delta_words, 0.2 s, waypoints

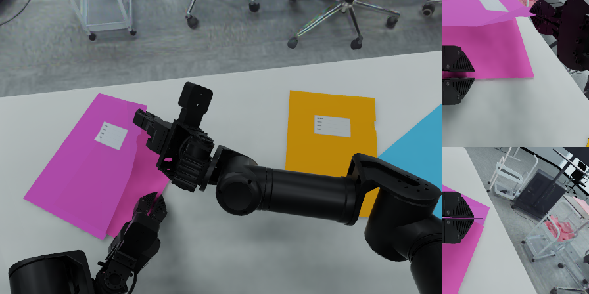R -183 674 365, -58 51 64, 73 67 12, 1. L -151 746 184, 10 62 78, 82 39 -41, 9. Camera 770, 0 92 39, 100 0 0

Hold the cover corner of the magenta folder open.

R up 1 tipaway 0 close 1 L left 31 up 1 away 14 tipaway 2 tipleft 4 close 9
